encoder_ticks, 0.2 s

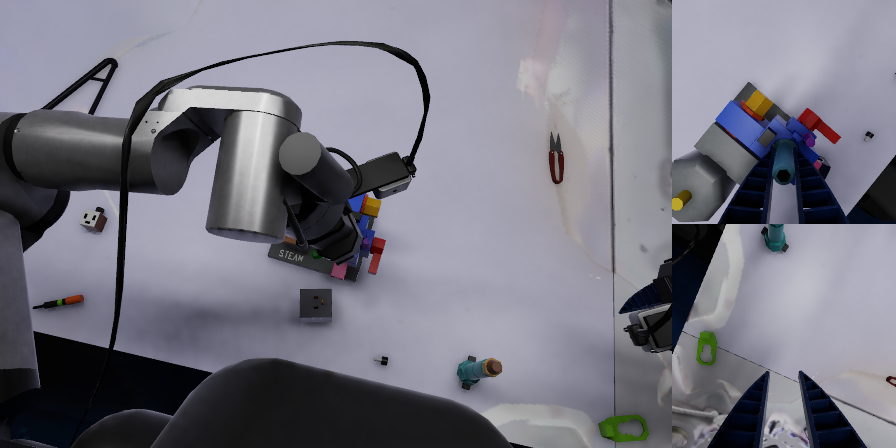R joints -91 -107 86 -104 64 -78 -13, 313 -378 172, -2 18 -98, 87 48 7, 28. L joints -87 54 -59 -118 84 81 58, 358 17 171, 22 -27 -94, -79 -61 0, 18. Camera 127 -17 776, 36 8 -93, 22 -98 0
1008,834,3024,865,2772,1166,1897,28,1056,2663,1372,708,3000,2970,2708,18

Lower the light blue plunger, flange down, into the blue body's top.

1021,850,3033,906,2710,1154,1852,40,1056,2663,1372,708,2999,2969,2708,33
